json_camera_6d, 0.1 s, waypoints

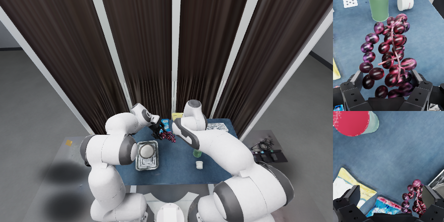R 129 154 1018, -5 59 80, -75 51 -42, 85. L -26 188 1130, 59 67 45, -36 71 -60, 67. Camera 1150, -3 -66 -75
{"right": {"position": [0.129, 0.154, 1.018], "rotation": [0.658, 0.626, -0.418, -0.751, 0.507, -0.422], "gripper": 0.085}, "left": {"position": [-0.026, 0.188, 1.130], "rotation": [0.728, -0.194, -0.658, -0.356, 0.712, -0.605], "gripper": 0.067}}

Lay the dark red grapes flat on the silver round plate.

{"right": {"position": [0.199, 0.176, 0.982], "rotation": [0.662, 0.607, -0.440, -0.749, 0.513, -0.419], "gripper": 0.085}, "left": {"position": [-0.105, 0.224, 1.155], "rotation": [0.747, -0.125, -0.653, -0.405, 0.693, -0.597], "gripper": 0.026}}
